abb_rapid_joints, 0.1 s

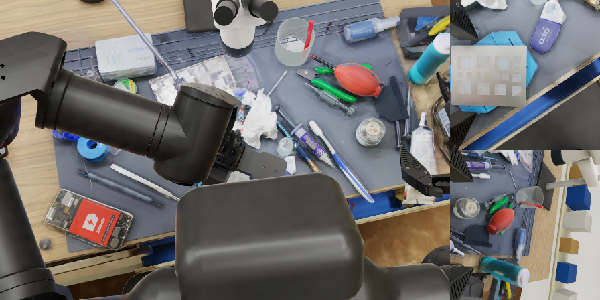R joints 68 -10 -48 -159 -33 35 28, 269 -340 153, 78 22 -58, 30 -95 3, 108. L joints 88 161 67 -126 45 71 -29, 260 18 9, 1 0 -100, -86 51 0, 96. Camera 24 32 1050, 28 -3 -96, -12 -99 0
T_ROB_R: MoveAbsJ [67.6,-9.9,-48.2,-159.2,-32.8,35.1,27.8], vmax, fine, tool0;
T_ROB_R: g_MoveTo 107.8;
T_ROB_L: MoveAbsJ [88.4,160.8,67.4,-126.3,45.2,70.8,-28.5], vmax, fine, tool0;
T_ROB_L: g_MoveTo 96.2;

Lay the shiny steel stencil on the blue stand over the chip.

T_ROB_L: MoveAbsJ [86.9,160.3,70.4,-129.2,47.9,73.6,-28.7], vmax, fine, tool0;
T_ROB_L: g_MoveTo 99.8;
